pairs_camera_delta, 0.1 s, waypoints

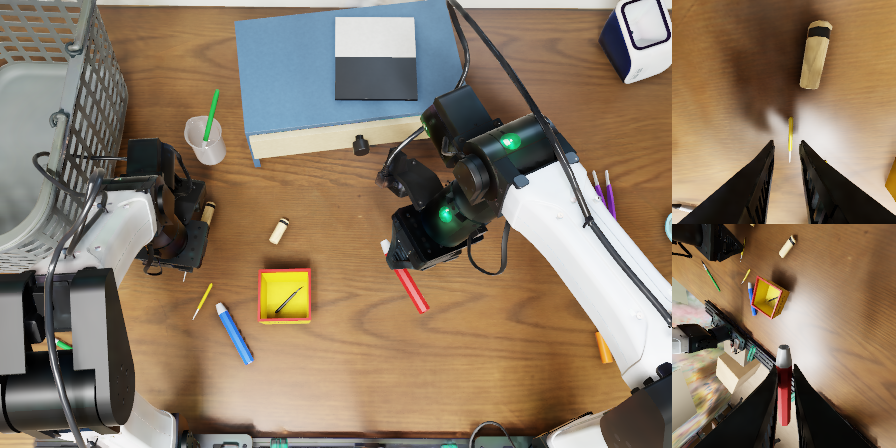R 77 44 730, -46 47 75, 75 -24 61, 14. L -232 48 907, 0 30 95, 99 14 -4, 26. Camera 898, 0 -33 -94

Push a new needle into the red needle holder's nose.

R: position x=+0 y=-1 z=-1 rotation rx=+0.5 ry=-0.1 rz=-0.3 grip=-14 | L: position x=+2 y=+16 z=+11 rotation rx=-2.6 ry=+0.5 rz=+0.7 grip=+1
